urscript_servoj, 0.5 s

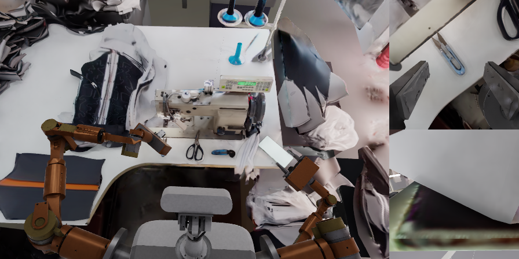R joints 120 -91 -31 -75 96 91 79, 429 -438 13, 67 74 5, -74 67 0, 84. L joints -12 57 -14 -118 -62 87 -61, 435 166 121, 26 -19 -95, -61 -79 0, 46. Camera -5 9 1235, 42 0 -91, 5 -100 2
servoj([2.0894, -1.5874, -0.5396, -1.3153, 1.6668, 1.5865, 1.3707]) # right
rq_move(0) # right
servoj([-0.2157, 1.0017, -0.2488, -2.0651, -1.0877, 1.5228, -1.0712]) # left
rq_move(115) # left

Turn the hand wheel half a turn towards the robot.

servoj([2.0869, -1.5852, -0.5414, -1.4550, 1.6704, 1.5812, 1.5080]) # right
servoj([-0.2052, 0.9981, -0.2443, -2.0728, -1.0780, 1.5197, -1.0764]) # left
rq_move(114) # left
